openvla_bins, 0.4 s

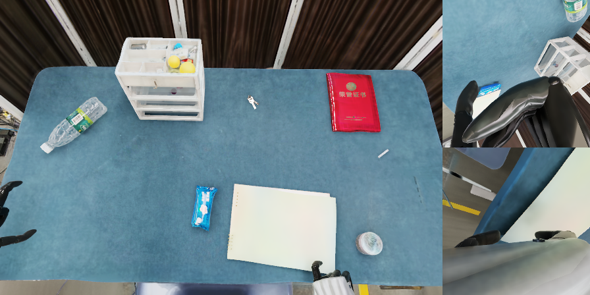R 281 333 761, 12 -15 98, -53 -84 -6, 48, tips -2 90 120, -14 129 142, -18 79 85, -37 77 79, -49 76 65. L -439 138 638, 53 -22 82, -17 -97 -15, 102, tips 18 68 139, 24 157 142, 28 79 84, 40 79 69, 58 77 63. Camera 862, 0 -36 -93

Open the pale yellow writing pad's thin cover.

127 131 135 128 128 128 138 128 128 128 128 128 128 128 128 128 128 128 128 128 128 128 128 128 128 128 128 128 255 128 128 128 128 128 128 128 128 128 128 128 128 128 128 128
